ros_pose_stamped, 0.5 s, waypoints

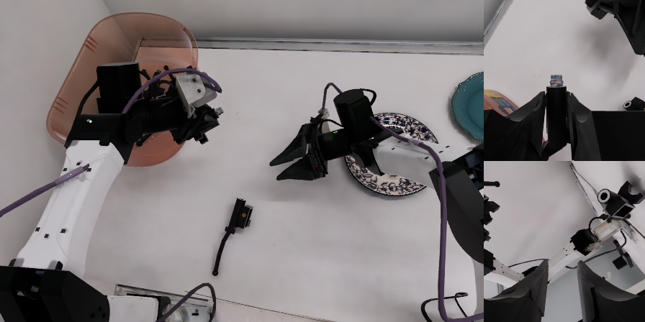R 317 68 146, -13 95 -29, -53 -31 -79, 30. L 383 200 250, 49 -69 -53, -87 -46 -21, 22. Camera 2 3 876, 40 18 -90, 7 -98 -16
right_pose: {position: {x: 0.3165, y: 0.0681, z: 0.1459}, orientation: {x: -0.781, y: 0.184, z: 0.217, w: 0.556}}
right_gripper: {position: 0.0298}
left_pose: {position: {x: 0.3833, y: 0.2002, z: 0.2503}, orientation: {x: 0.723, y: -0.493, z: 0.454, w: 0.168}}
left_gripper: {position: 0.0219}

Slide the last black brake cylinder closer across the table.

right_pose: {position: {x: 0.3108, y: 0.0727, z: 0.1508}, orientation: {x: -0.820, y: 0.179, z: 0.145, w: 0.524}}
right_gripper: {position: 0.0296}
left_pose: {position: {x: 0.4184, y: 0.2561, z: 0.2910}, orientation: {x: 0.781, y: -0.395, z: 0.474, w: 0.096}}
left_gripper: {position: 0.0000}
